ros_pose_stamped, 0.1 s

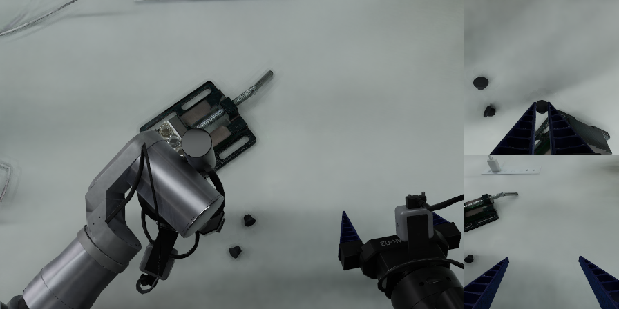R 341 -207 97, 80 14 -58, 14 -99 -5, 103. L 362 81 34, -1 0 -100, 43 90 0, 18. Camera 189 20 1012, 26 -1 -96, -5 -100 0
right_pose: {position: {x: 0.3415, y: -0.2070, z: 0.0975}, orientation: {x: -0.886, y: -0.053, z: -0.457, w: 0.053}}
right_gripper: {position: 0.1034}
left_pose: {position: {x: 0.3621, y: 0.0809, z: 0.0337}, orientation: {x: -0.222, y: -0.975, z: 0.001, w: 0.002}}
left_gripper: {position: 0.0182}

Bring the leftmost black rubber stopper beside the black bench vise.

left_pose: {position: {x: 0.3627, y: 0.0792, z: 0.0564}, orientation: {x: -0.226, y: -0.974, z: 0.001, w: -0.001}}
left_gripper: {position: 0.0118}
